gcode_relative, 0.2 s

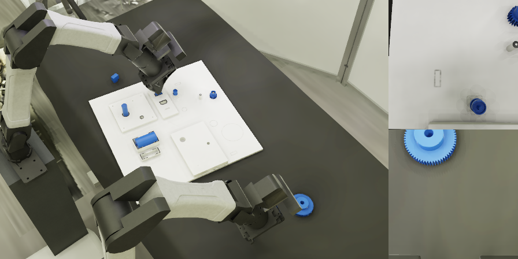R 336 -335 29, 45 -12 -88, -25 -97 0, 9. L 422 179 33, 47 -10 -88, -21 -98 0, 7. Camera -62 -598 1098, 37 45 -81, 78 -63 0

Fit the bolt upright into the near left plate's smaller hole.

T1 G91 G1 X3.1 Y-0.6 Z16.1 A-0.8 B-2.5 C0.0 S0.0
T2 G91 G1 X0.8 Y0.1 Z4.3 A-0.2 B-0.8 C-0.2 S0.0
